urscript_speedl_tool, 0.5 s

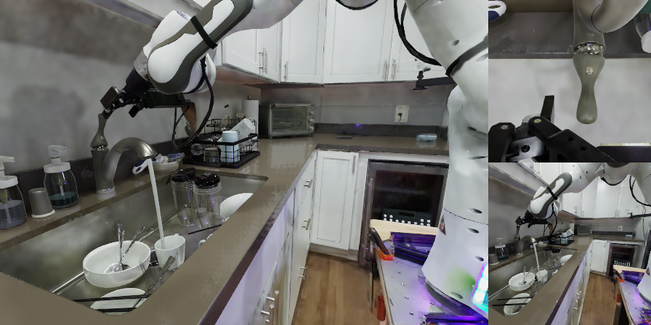R -364 34 739, -70 66 29, -39 0 -92, 88. Camera 278, 0 23 97, 100 0 0

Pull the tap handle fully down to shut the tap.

speedl(in_tool([-0.002, 0.000, 0.000, 0.00, 0.00, 0.00]), a=5)
rq_move(1)
